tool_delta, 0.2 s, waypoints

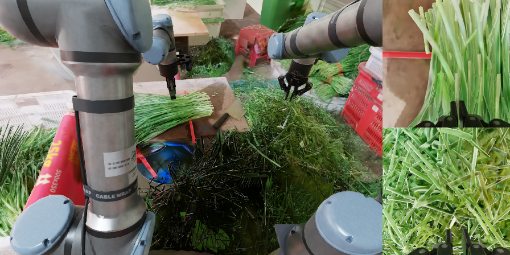R 413 562 764, 0 100 -1, 83 0 -56, 15. L -75 574 788, 8 100 1, 16 0 -99, 7. Camera 658, 0 69 72, 100 0 0

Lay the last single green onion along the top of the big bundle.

R500500500500500500499 L500500496500500500508
